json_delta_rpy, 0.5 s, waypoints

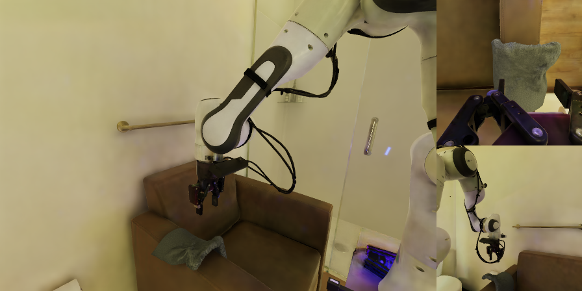R 514 133 110, 0 1 -100, -2 100 1, 69. Camera 125 533 440, 64 -74 -21, -75 -66 3

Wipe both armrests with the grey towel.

{"arm": {"position": {"x": 14.2, "y": 25.8, "z": -32.2}, "rotation": {"roll": -0.5, "pitch": -0.2, "yaw": 0.6}}}
